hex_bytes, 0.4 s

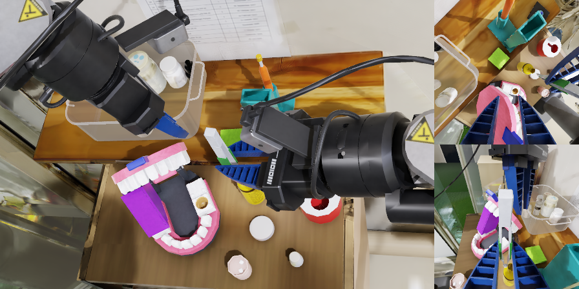R -157 592 288, -90 36 26, 27 -3 96, 16. L -230 573 341, 30 95 -4, 62 -22 -75, 30. Camera 717, -25 85 46, 96 28 0

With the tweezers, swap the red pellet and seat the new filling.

7F28888207F080380BE9E800800800800800800B56
